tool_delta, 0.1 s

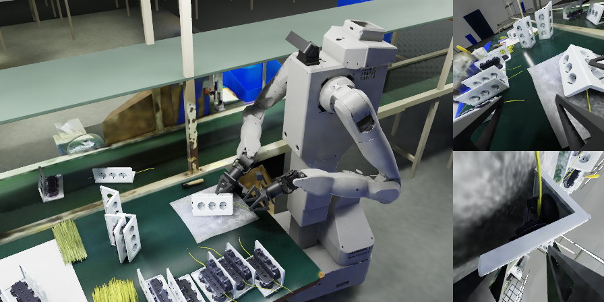R -41 1231 1456, -65 41 -64, 2 -84 -55, 64. L 93 1155 1303, -88 37 -31, -19 31 93, 90. Camera 1281, 0 56 83, 100 0 0

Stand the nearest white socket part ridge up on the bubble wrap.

R498500505513499489512 L498501500500500500499
